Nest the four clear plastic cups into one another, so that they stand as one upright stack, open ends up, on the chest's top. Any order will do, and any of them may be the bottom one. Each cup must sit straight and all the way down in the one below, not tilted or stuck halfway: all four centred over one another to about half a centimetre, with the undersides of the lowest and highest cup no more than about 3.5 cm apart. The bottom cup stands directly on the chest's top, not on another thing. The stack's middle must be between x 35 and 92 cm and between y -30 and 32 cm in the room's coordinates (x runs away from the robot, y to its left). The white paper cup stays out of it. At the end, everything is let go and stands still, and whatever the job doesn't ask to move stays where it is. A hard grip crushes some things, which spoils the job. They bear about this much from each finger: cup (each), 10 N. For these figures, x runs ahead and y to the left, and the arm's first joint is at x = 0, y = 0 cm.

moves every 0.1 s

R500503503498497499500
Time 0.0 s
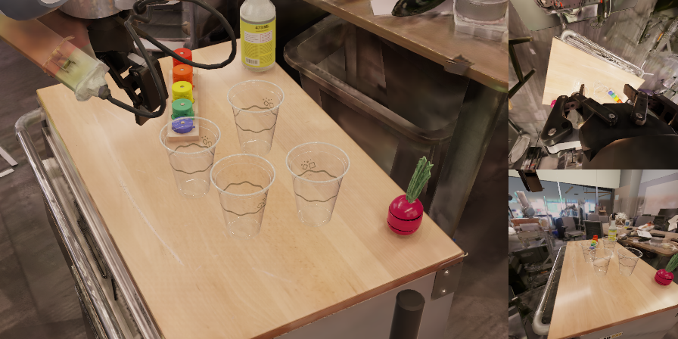C540 R460634439499597523422485561086e397571322

R500505507495494498500
R500510513491488497500
R502513519487484495500
R504514525484480495500
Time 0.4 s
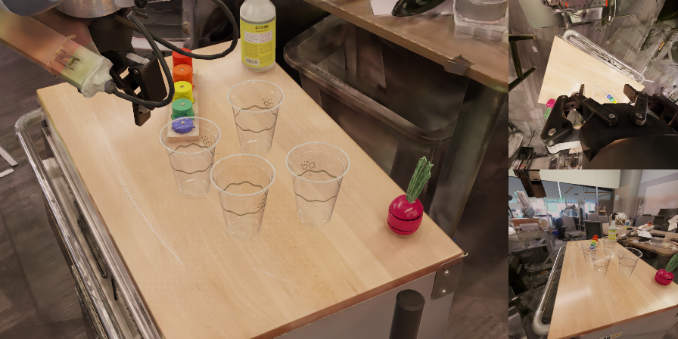C540 R459637441500599517416491554086e400569325

R505514528482479495500
R506513530481478495500
R506512530481478494500
R506511531481477494500
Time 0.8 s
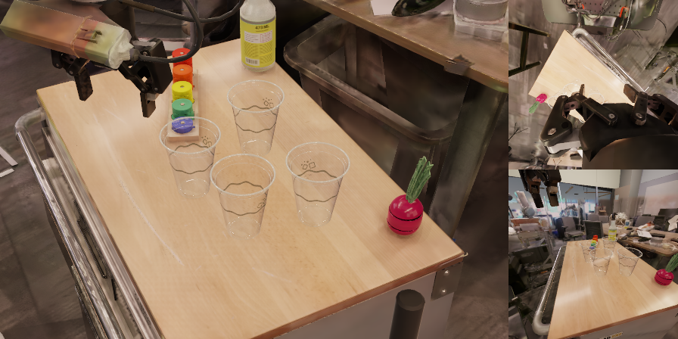C540 R459642448504600502407503536086e406563338

R506511531481477494500
R505510531481477495500
R505510531481478495500
R505510531482478495500
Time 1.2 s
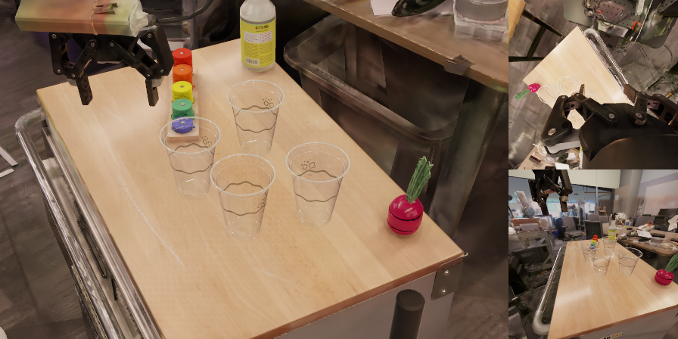C540 R458646455511599487402513514086e412560352

R505509532482478494500
R505509532482478494500
R505509532481478494500
R505509533481478495500
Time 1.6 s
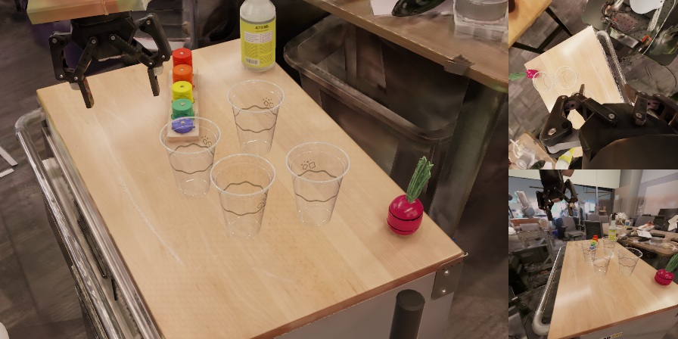C540 R458650462521594474402519490086e416559366

R505509533482478495500
R505509534482478495500
R504509534482478494500
R504509534482479494500
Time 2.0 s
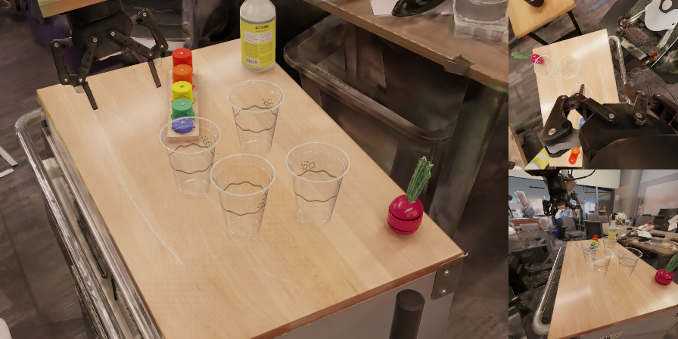C540 R458654470533588465408521466086e420562380

R504509534482479494500
R504510534482479495500
R504510534482479495500
R505511533482479495500
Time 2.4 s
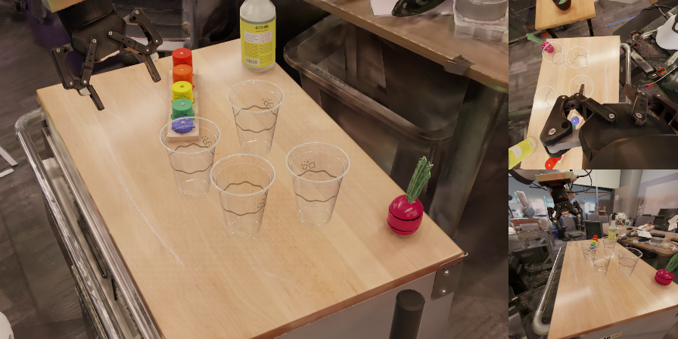C540 R458659477546579460419519444086e421566392

R505511533482479494500
R505512533482479494500
R505513532483479494500
R506515530483479494500
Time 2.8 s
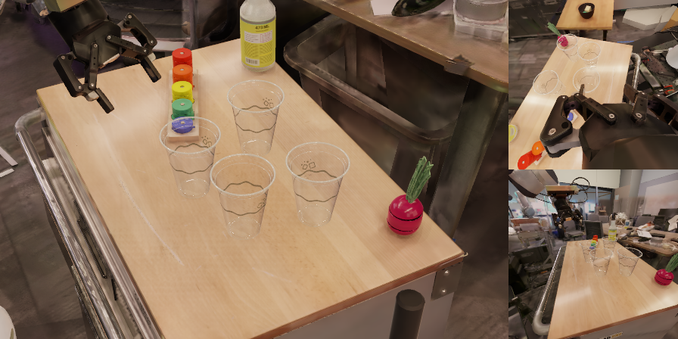C540 R459664485559570459434512426086e421572403

R508516528483479494500
R510516523483481495500
R511515518485483495500
R509510514489488496500
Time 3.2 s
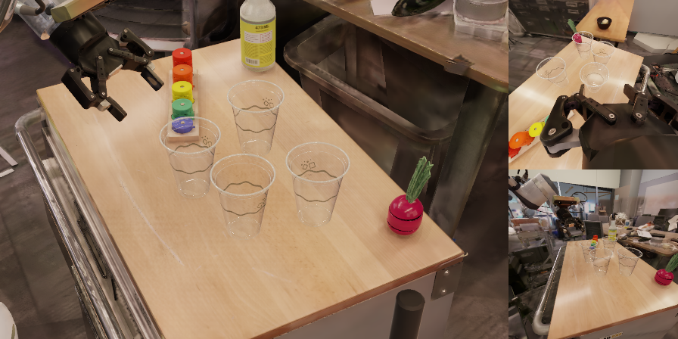C540 R461670490570560462450503414086e421576409

R509507509493492498500
R508505506496496499500
R509503505498498499500
R509504504
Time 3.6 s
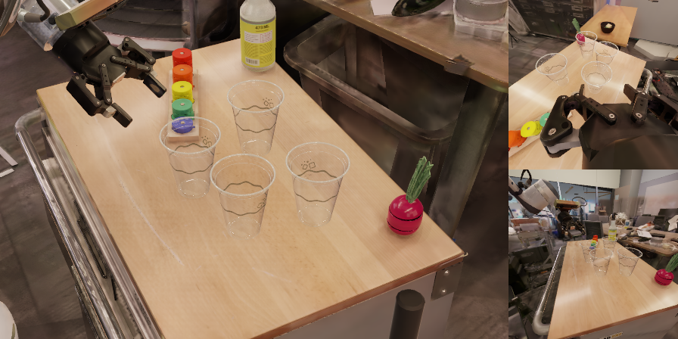C540 R463673490572558462453500412086e421578411

R510505504
R511507503
R511507503
R510506504
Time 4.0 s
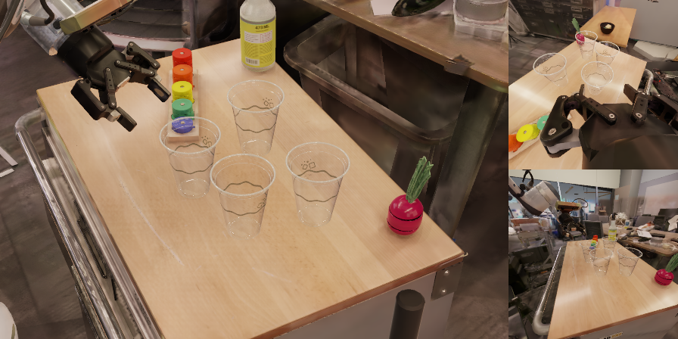C540 R464674490572557461453499412086e421579412

R508504504
R506502505
R505501505
R505501505
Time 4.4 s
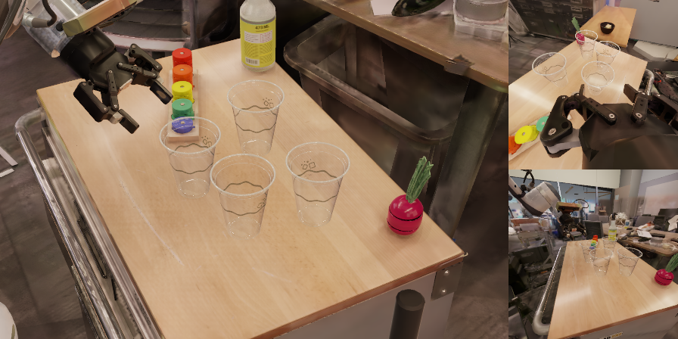C540 R465675490572557461453499412086e421579412

R505501505
R504501503
R503501502
hold
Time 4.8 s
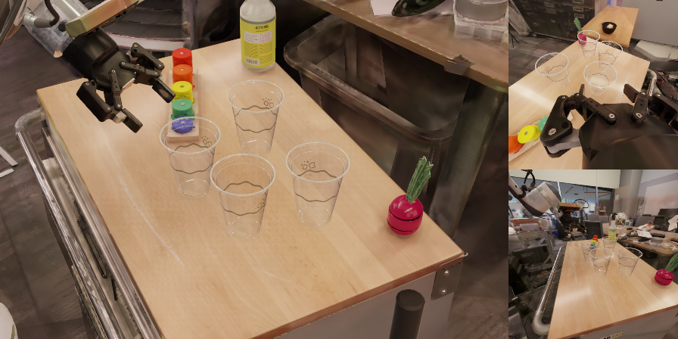C540 R466675491573557462454500411086e422579413

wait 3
R503508498
R507517497
R512524495
R514526494
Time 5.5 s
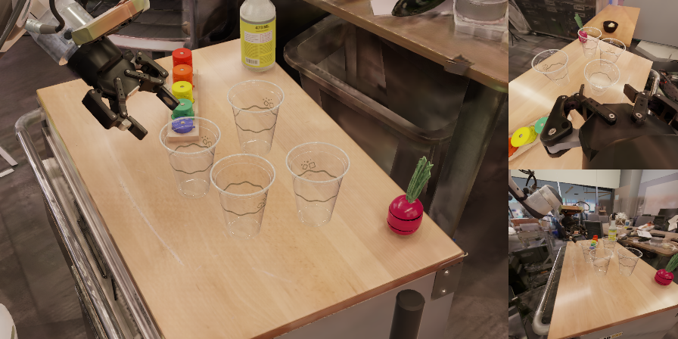C540 R468680490573557462455499411086e422580413

R513523493
R510519494
R506513496
R505508496
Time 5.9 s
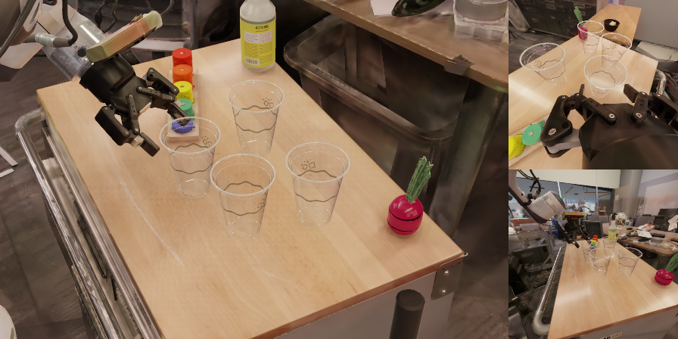C540 R472685489573557462455497411086e424581415

R505504496
R506503495502501499500
R508503495502501499500
R508502494502501499500
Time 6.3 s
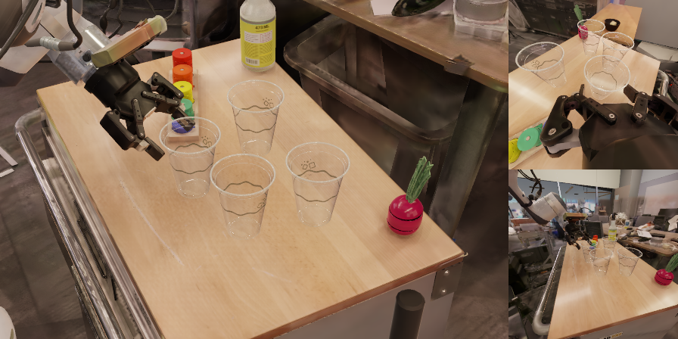C540 R474687488573557462456497410086e425581415

R507501494503502499500
R504499496503502499500
R501498497503501498500
R499497497502501498500
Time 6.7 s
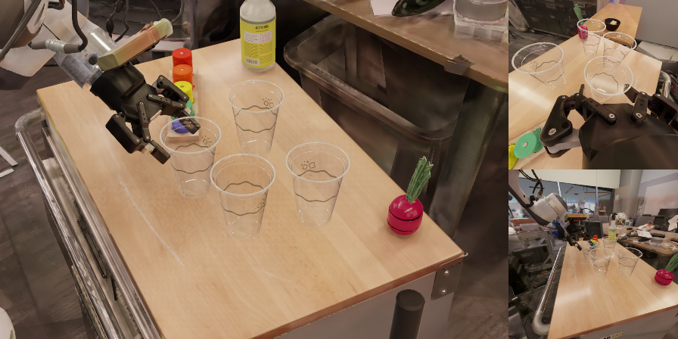C540 R475688487573557462456497410086e425581415

R498497497502501498500
R498497497502502499500
R498497498
R498497498
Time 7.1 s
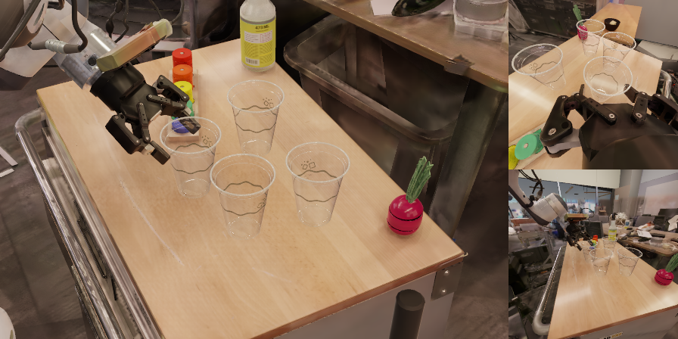C540 R476687487573557462455499411086e425581414

R498497498
R498498498
R498499499
hold
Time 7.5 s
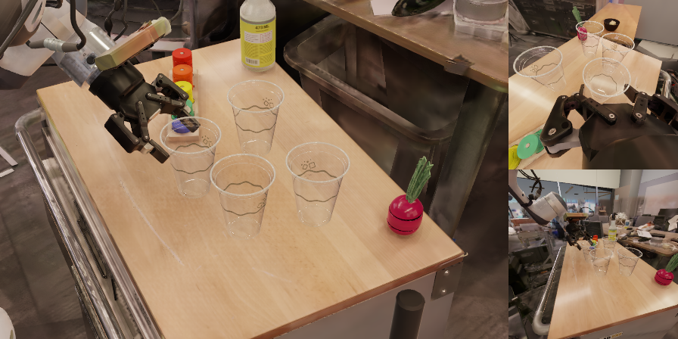C540 R475687487573557462455500411086e425581414

hold
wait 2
R499501499500500500488
R499501499500500500488
R499501500500500500491
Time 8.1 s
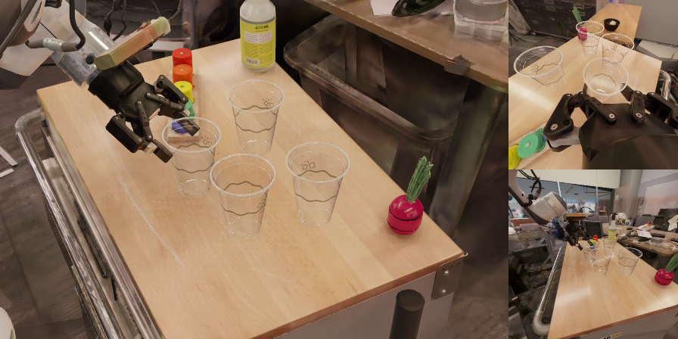C540 R475686487573557463455500411075e425580414

R500501499
R500490499
R500479500
R501459499500496500500
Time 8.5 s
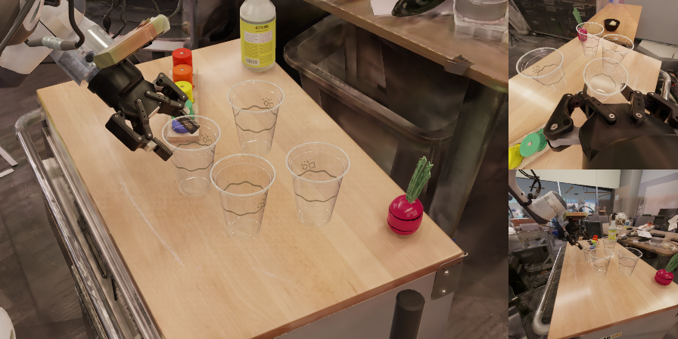C540 R475685487573557463455501411075e425579412

R502442499499491500500
R508431495499485501500
R514425491498481500500
R524434487498479500500
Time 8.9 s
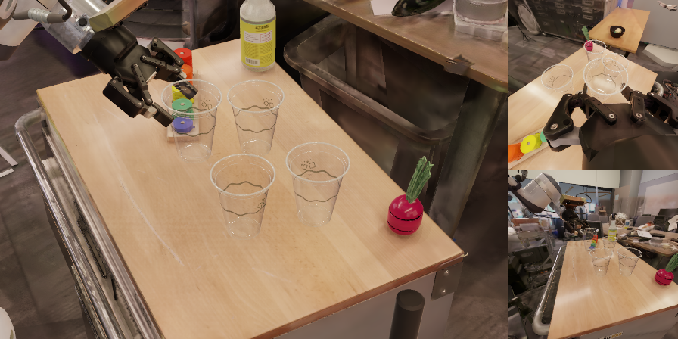C540 R476667487576558471464501407075e423572402

R531446485498479500500
R537460483498481500500
R541470482498482499500
R543478482498482499500
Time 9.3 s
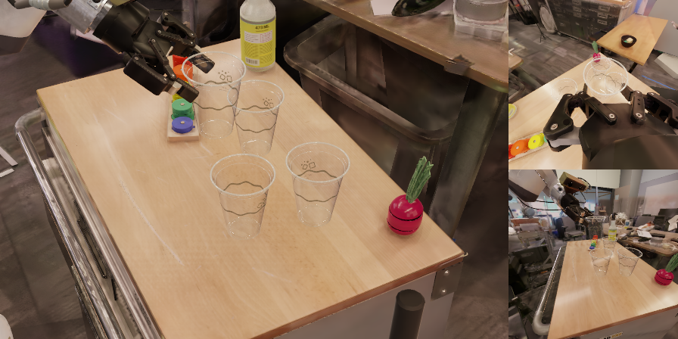C540 R486655483580558484479501402075e421564387

R543482482498482499500
R543486482498482499500
R543487482498483499500
R543490482498483499500
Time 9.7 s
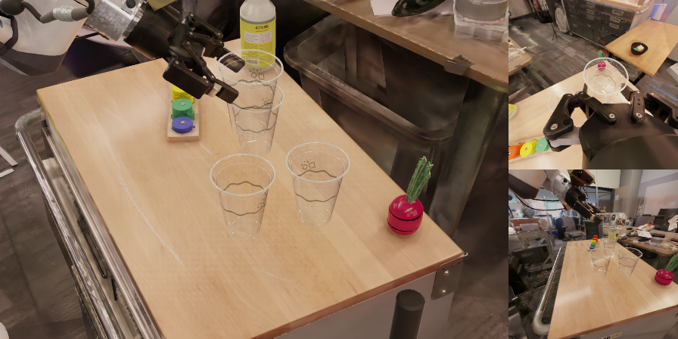C540 R499652478581558495493502400075e421561377

R543492483498483499500
R543495483498482499500
R540497484497483499500
R530497488497487499500
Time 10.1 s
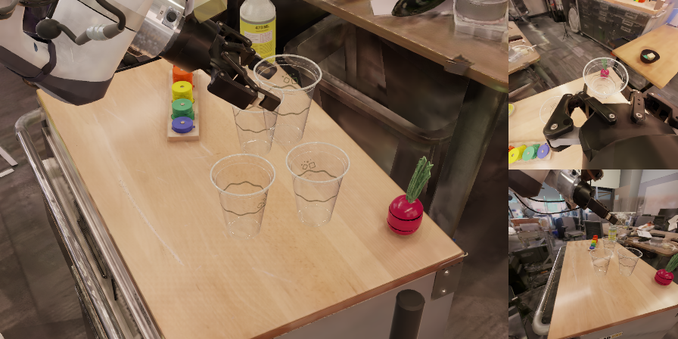C540 R511651473581558507507502400075e422560371

R525499491497489499500
R521500494498491499500
R520501496498491499500
R519501495498492499500
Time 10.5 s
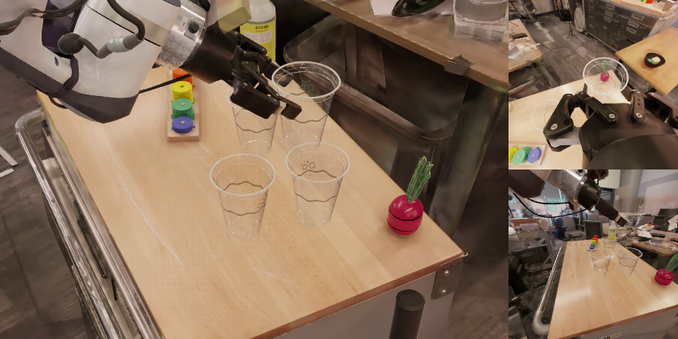C540 R517652471581558512513502401075e423560369

R516499497498493499500
R513501498497495499500
R510502500497495499500
R509504501497496499500
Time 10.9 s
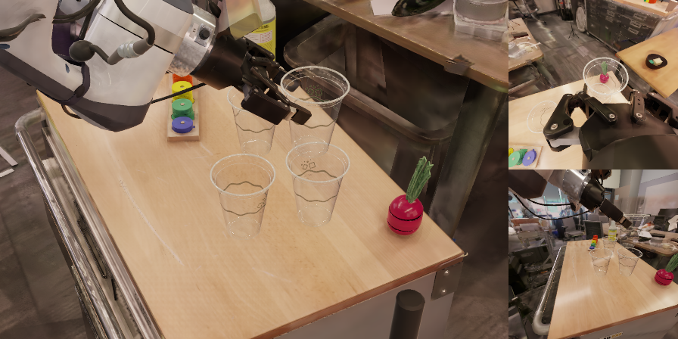C540 R519653469580558513515502401075e423560369

R509507502498496499500
R510508502498496499500
R510507503498497499500
R509505503499497499500
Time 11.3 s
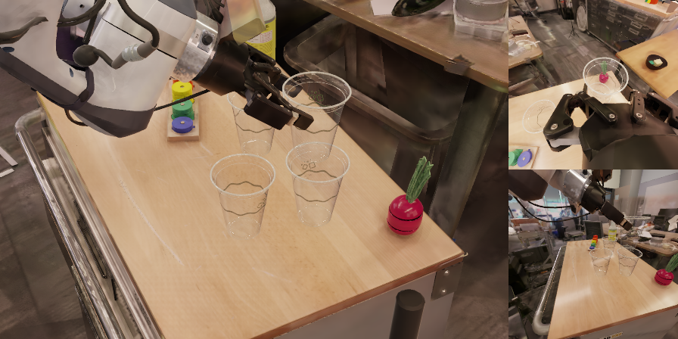C540 R520655468580558513516500401075e424560369

R508503504
R507501505
R507501504
R507501504
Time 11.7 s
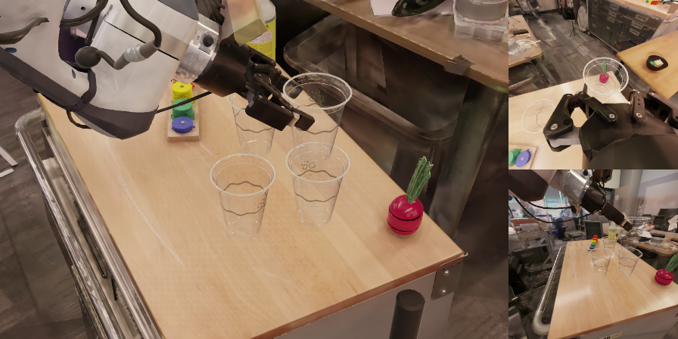C540 R520655469580558514517500401075e424560369

R507501504
R505500504
R504499504
R502498504
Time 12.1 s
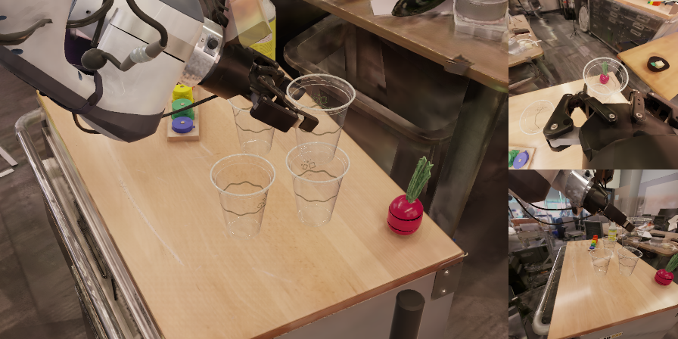C540 R521656469580558515518500402075e424560370

R502498503
R501499502
hold
hold
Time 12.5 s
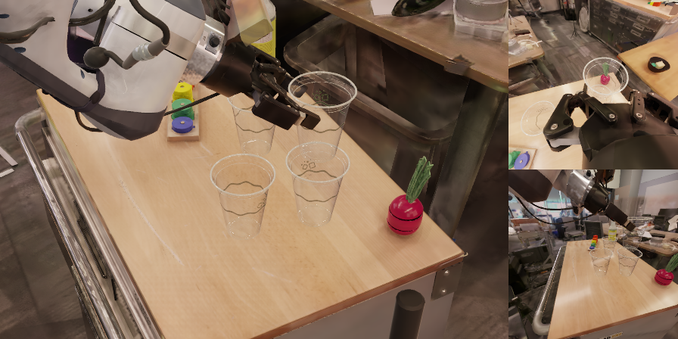C540 R522655470580558515518500402075e425560371

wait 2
R499509499
R498518499
R498531499
R498538498
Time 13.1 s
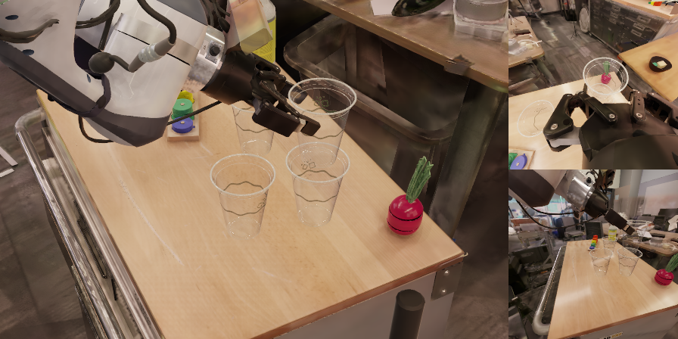C540 R522660470581557515519500402075e426561373

R498533497
R498530497
R498525497
R498521498
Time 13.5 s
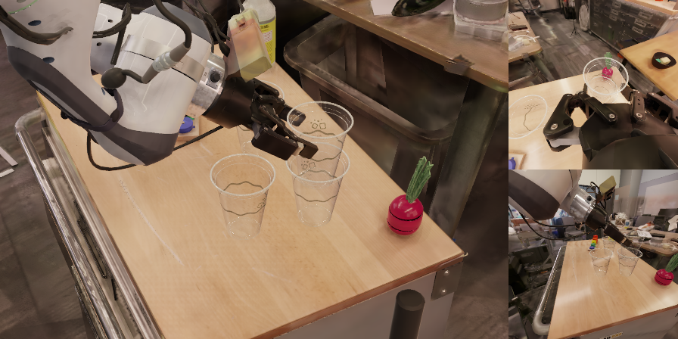C540 R522669470581557515518500402075e429562378

R499519498
R499514498
R499511498
R499509499
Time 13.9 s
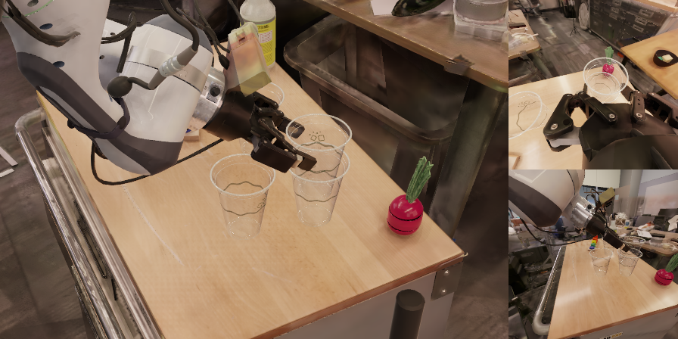C540 R522674469580558515518500402075e430563380

R500509499
R500509499
R500509499
R500506499
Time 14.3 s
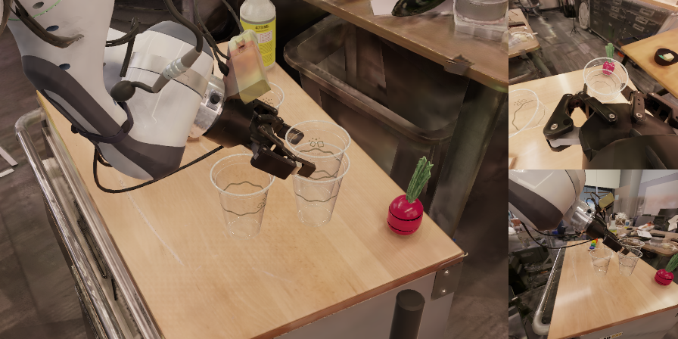C540 R521676469580558515518500402075e431564381

R500503500
hold
hold
R501499500500500500512
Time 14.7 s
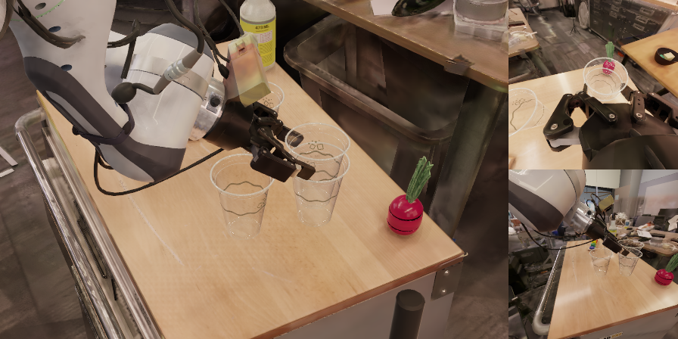C540 R521677469580558515518500402076e431564382

R500499500500500500512
R500500500500500500509
hold
hold
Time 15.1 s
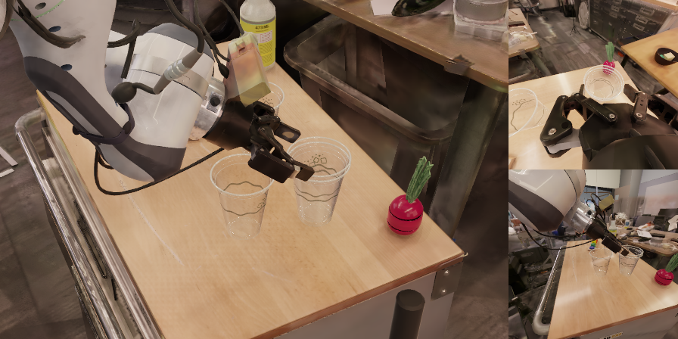C540 R521677469580558515518500402087e431564382

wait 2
R486499497
R471498495
R467492493500504500500
R466485490500508499500
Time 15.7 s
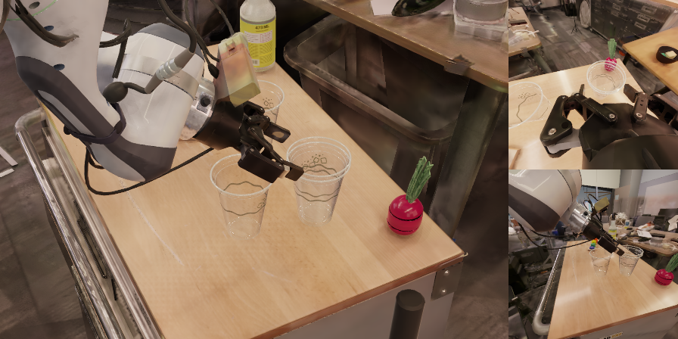C540 R517678470580558515518501402087e430563381

R468474488499516499500
R469467488499521499500
R466467490497524500500
R464468494497525500500
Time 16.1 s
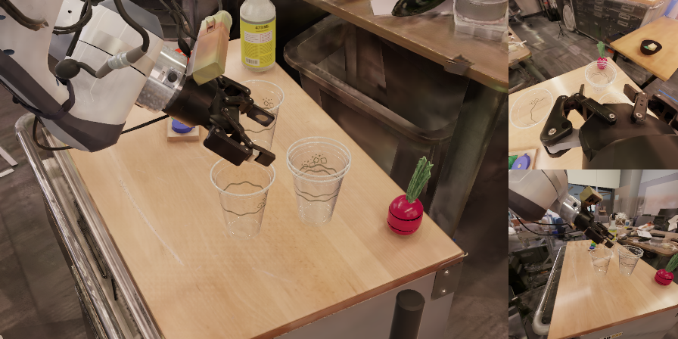C540 R509670470582557500498503400087e426562380

R461476498496526501500
R459484500496527501500
R458495502495527502500
R457504504496528502500
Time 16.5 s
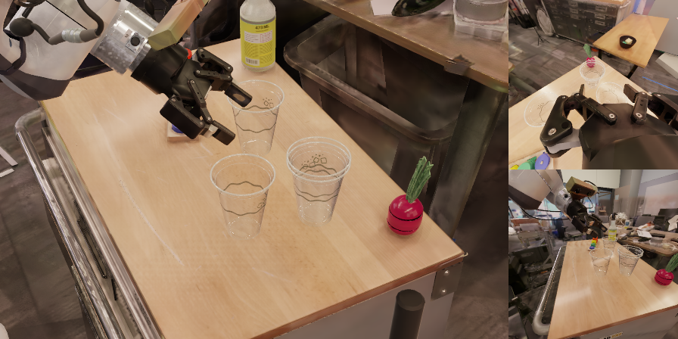C540 R497663470580557480473503404087e423563384

R459514505496528502500
R463518504497527502500
R471517503496521502500
R477518500496517502500
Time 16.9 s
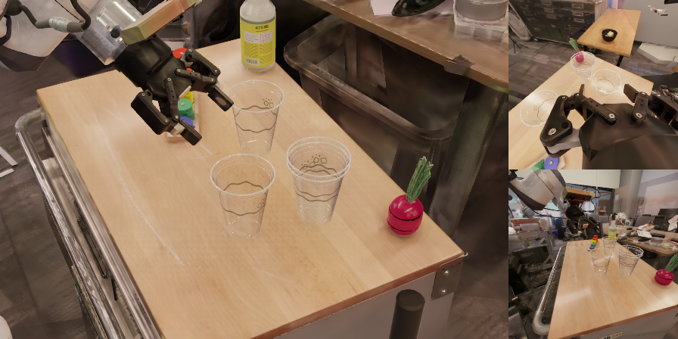C540 R489667472573558463453503412087e425568395

R481516497497514502500
R484512495497511502500
R487509493497508501500
R490507491497506501500
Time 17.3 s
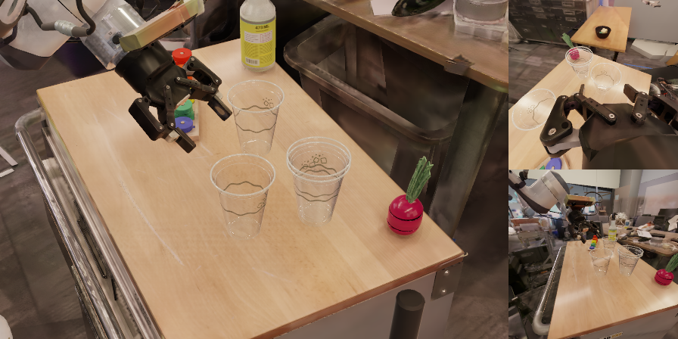C540 R488672473570558458446503416087e426571401

R491506490497505501500
R493506489497504502500
R494506488497504502500
R496507488497503502500
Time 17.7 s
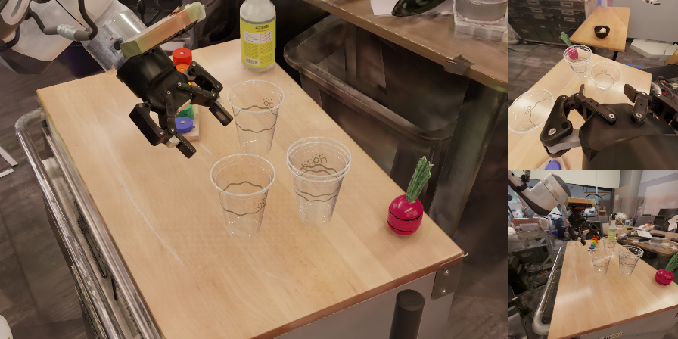C540 R488674473569557457445503416087e427572402

R495506489497503502500
R494505490497503502500
R493503491498502502500
R493501492498502502500
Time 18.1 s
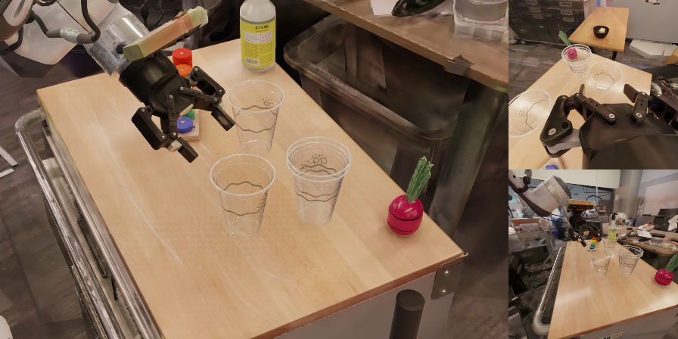C540 R488675472569557456445502417087e427572402

R492500492498502502500
R492500492498502502500
R493500492498502502500
R494499493
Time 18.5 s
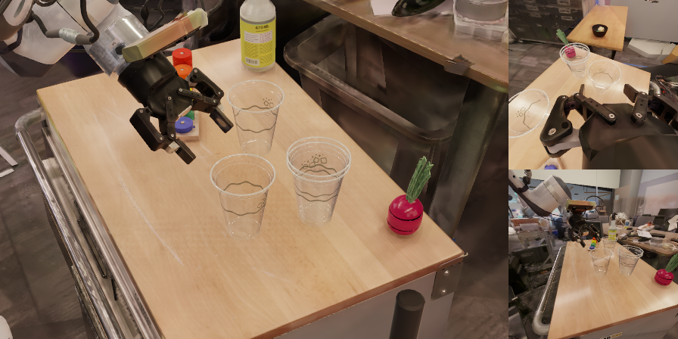C540 R488675471568558455444501417087e427572402

R496498494
R497498496
R498498497
R499498498
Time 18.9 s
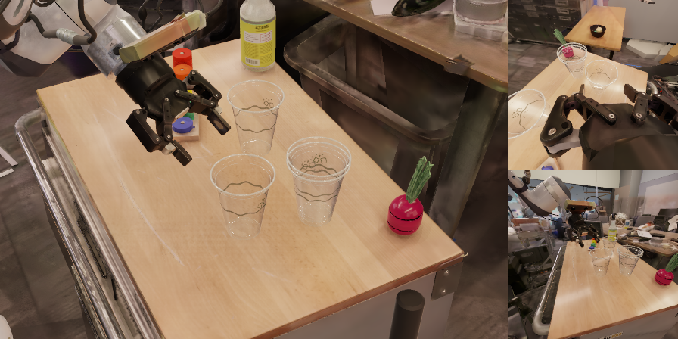C540 R486675470567557453443500418087e427572402

R500498499
R501498499
R501498499
hold
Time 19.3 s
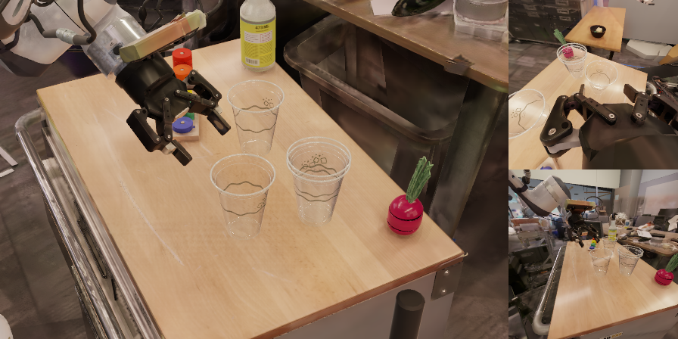C540 R487675470567557453443499418087e427572402

hold
hold
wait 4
R503506499
R506512496
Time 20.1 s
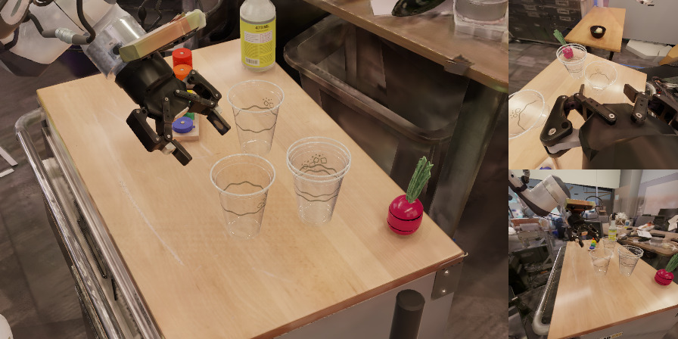C540 R487675469567557453443499418087e426572402

R510521494
R513527494
R512525496
R513524497
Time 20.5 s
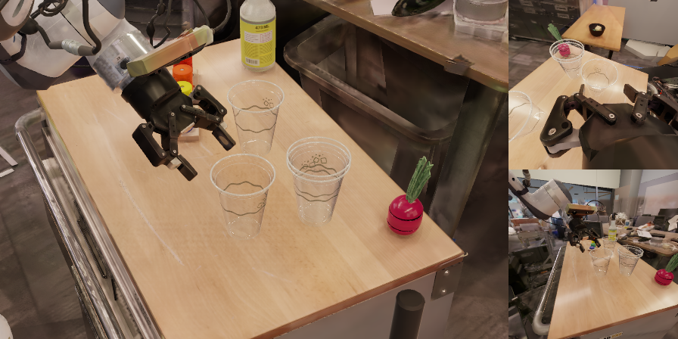C540 R489680466566558452443497418087e427572402

R514521499
R515519500502500497500
R515516501502499497500
R513514502502499497500
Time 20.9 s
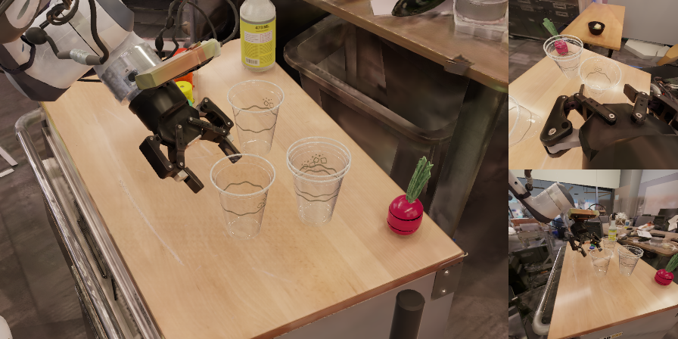C540 R491684464565558451443496418087e428573403

R513511502503499497500
R513509502503499497500
R514508501503499497500
R514507500503499497500
